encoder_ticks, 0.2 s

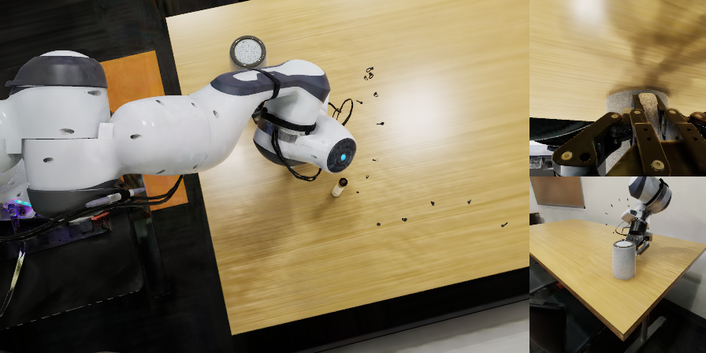R joints -34 47 25 -101 25 117 -136, 570 38 32, -21 70 -69, -96 -28 0, 16. Camera 442 -394 1193, 6 21 -98, 96 -28 0
1665,2582,2333,904,2328,3378,504,16

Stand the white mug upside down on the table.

1661,2583,2336,904,2330,3378,502,0
